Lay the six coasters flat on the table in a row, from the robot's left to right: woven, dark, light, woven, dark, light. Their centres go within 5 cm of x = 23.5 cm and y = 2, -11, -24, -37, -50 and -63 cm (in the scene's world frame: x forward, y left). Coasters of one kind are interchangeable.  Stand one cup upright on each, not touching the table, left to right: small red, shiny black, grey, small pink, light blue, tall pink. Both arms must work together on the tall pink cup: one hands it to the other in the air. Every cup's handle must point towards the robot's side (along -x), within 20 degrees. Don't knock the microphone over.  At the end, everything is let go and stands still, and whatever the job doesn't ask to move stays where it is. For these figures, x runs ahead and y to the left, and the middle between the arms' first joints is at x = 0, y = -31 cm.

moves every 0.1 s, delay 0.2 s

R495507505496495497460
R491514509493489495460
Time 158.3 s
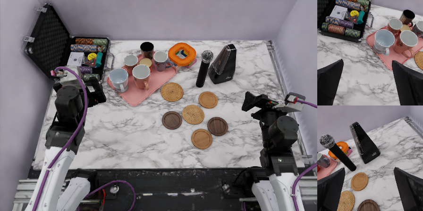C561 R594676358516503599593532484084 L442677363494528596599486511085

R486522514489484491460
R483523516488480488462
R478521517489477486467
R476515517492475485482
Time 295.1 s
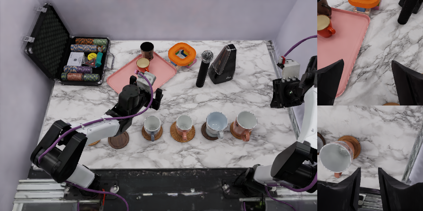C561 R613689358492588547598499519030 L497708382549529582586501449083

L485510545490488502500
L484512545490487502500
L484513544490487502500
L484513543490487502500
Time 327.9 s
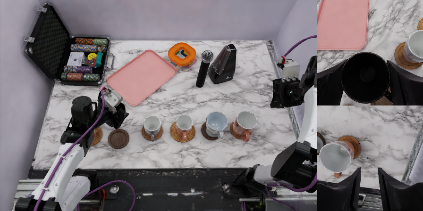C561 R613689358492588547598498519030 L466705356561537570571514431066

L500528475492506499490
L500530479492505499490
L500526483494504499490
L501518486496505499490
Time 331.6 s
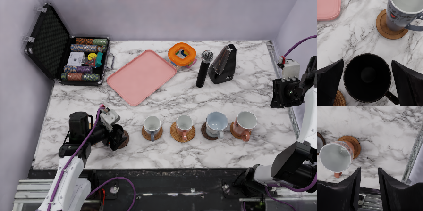C561 R613689358492588547598498519030 L463721341566548557565500424083

L500466499518500500500
L500462499521500500500
L497460496517500500500
L494456493513500500500
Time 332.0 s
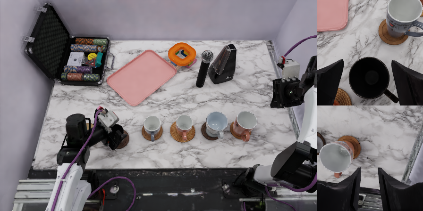C561 R613689358492588547598498519030 L463714342567539564565512425083

L494468494507500500500
L495484496
L499503496
L500510496496500500500
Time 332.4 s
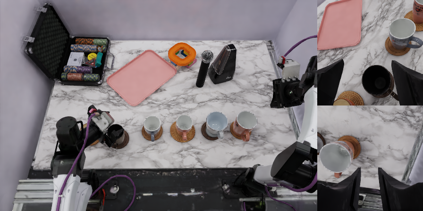C561 R613689358492588547598498519030 L462699342567527570565525428083

L499508498
L498507499
L498506500
L498505500
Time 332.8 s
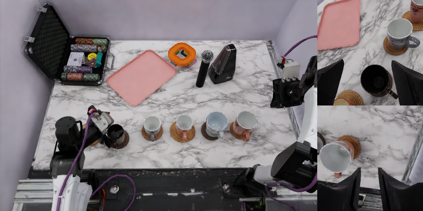C561 R613689358492588547598498519030 L462700341568528568564523427083

L498505500
L498505500
L499505501
L500505500
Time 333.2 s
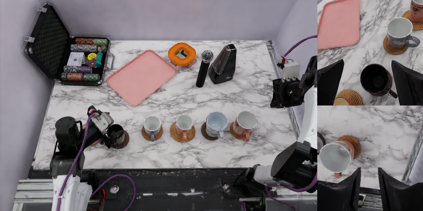C561 R613689358492588547598498519030 L462700341567528569565523427083

L500504500
hold
hold
hold
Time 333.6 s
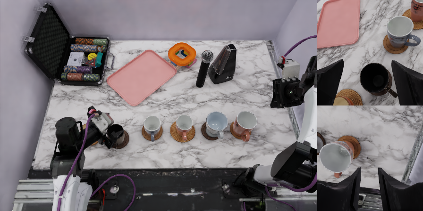C561 R613689358492588547598498519030 L462701340567528569565523427083

hold
hold
hold
hold
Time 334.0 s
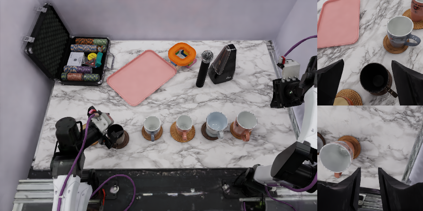C561 R613689358492588547598498519030 L462701340567529568565523427083

hold
hold
hold
hold
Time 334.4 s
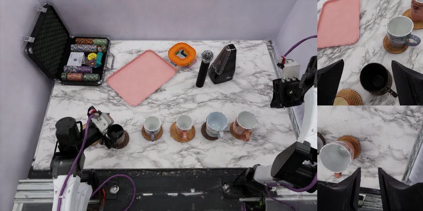C561 R613689358492588547598498519030 L462701340567529569565523427083

hold
hold
hold
hold
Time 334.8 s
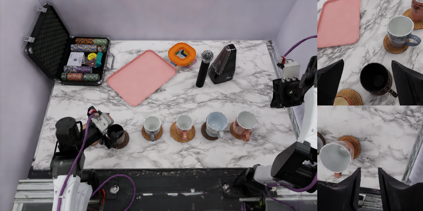C561 R613689358492588547598498519030 L462701341567529569565523427083

done
